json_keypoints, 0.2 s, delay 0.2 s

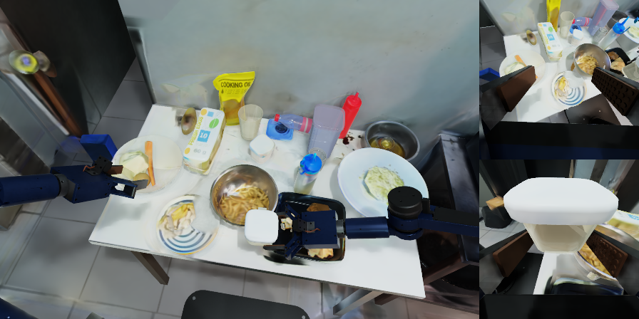R 320 -20 170, -4 92 -40, 99 8 9, 73. L 355 312 303, 61 -34 -72, -39 -92 10, 75. Camera 17 -1 931, 56 9 -82, 16 -99 0
{"right": {"points": [324.5, -130.3, 217.3, 274.2, -23.8, 165.7, 366.4, -16.8, 173.6]}, "left": {"points": [281.8, 353.2, 389.4, 336.3, 268.9, 308.2, 373.5, 356.1, 298.5]}}

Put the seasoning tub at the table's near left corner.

{"right": {"points": [324.5, -130.2, 217.4, 276.3, -23.4, 166.1, 364.0, -16.8, 173.5]}, "left": {"points": [331.9, 353.9, 381.9, 391.2, 269.3, 304.5, 435.7, 353.6, 305.0]}}
